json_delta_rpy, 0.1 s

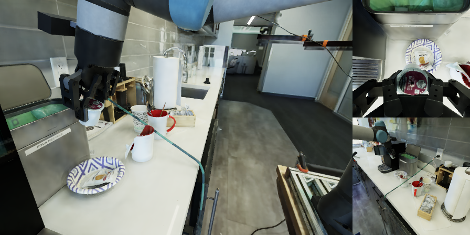R 650 177 250, 30 1 -95, 2 -100 0, 35. Camera 390 449 385, 24 -89 -39, -96 -28 5

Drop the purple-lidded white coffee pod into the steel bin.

{"arm": {"position": {"x": 26.0, "y": -0.6, "z": -0.5}, "rotation": {"roll": 0.2, "pitch": -2.0, "yaw": 0.2}, "grip": 0.00}}
